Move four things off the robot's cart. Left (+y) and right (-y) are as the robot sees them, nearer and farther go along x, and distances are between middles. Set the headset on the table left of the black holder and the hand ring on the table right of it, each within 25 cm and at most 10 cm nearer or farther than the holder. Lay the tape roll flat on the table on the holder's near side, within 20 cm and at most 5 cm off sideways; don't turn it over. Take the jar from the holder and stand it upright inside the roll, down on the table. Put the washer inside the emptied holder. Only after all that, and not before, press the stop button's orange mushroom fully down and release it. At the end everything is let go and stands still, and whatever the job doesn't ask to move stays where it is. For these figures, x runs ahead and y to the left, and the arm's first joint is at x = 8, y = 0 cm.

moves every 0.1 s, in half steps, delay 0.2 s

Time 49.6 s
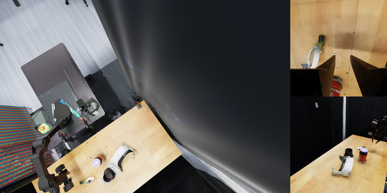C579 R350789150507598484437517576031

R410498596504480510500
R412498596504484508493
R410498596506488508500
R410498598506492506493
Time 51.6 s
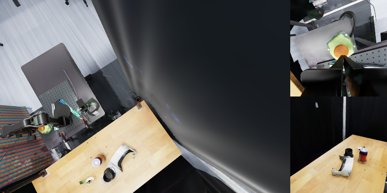C579 R272794238499600500473500596000

hold
hold
R502516498
R504534494500496500500
R504534496
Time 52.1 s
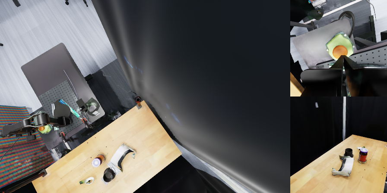C579 R272795238499600500473500596000

R502526498
R502518498
R500514500
R500510500
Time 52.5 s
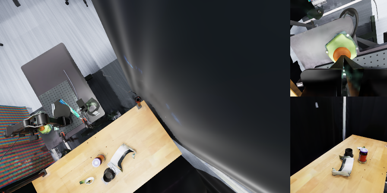C579 R273800238499600500472500596000

R500510500
R500506500
R502504500
R502504500
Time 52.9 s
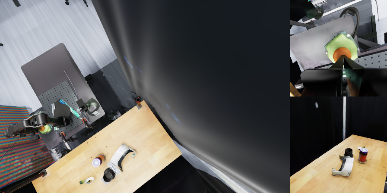C579 R273801238498600500472500596000

R502504500
R500504500
R500504500
R502504502
R500504500
R502504500
R502504500
R502506500
R502504500
R502504502
R502480502500498498514
R502456502500498498506
R502428500500500500540
R502414500500500502540
R502428500500500500540
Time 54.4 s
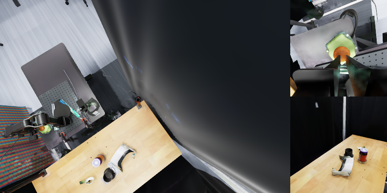C579 R273796238499600500471500596011

R500448500500500500540
R500476500500500500531
R500492500500500500522
hold
